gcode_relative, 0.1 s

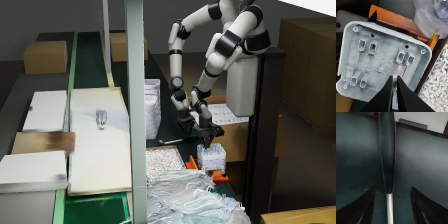R 212 -110 58, -16 -4 -99, -21 98 0, 44. L 199 198 127, -5 13 -99, 95 30 0, 5. Camera 679 1745 944, -18 -91 -38, -98 20 0

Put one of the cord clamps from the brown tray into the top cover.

T1 G91 G1 X0.0 Y0.0 Z0.0 A0.0 B0.0 C0.0 S45.5
T2 G91 G1 X-0.5 Y0.5 Z-2.0 A0.0 B0.0 C0.0 S1.6
